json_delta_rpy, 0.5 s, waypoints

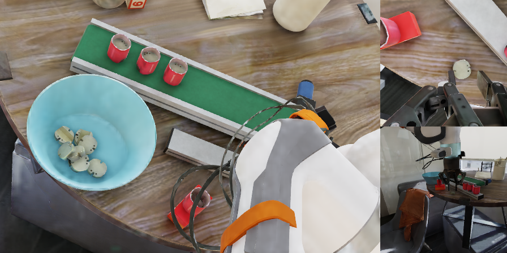R 474 -366 34, 13 5 -99, 35 -94 0, 36. Camera 298 0 711, 40 -34 -85, -14 -94 31

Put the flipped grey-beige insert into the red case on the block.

{"arm": {"position": {"x": 1.9, "y": 2.1, "z": -16.9}, "rotation": {"roll": -0.1, "pitch": -0.7, "yaw": -2.0}}}
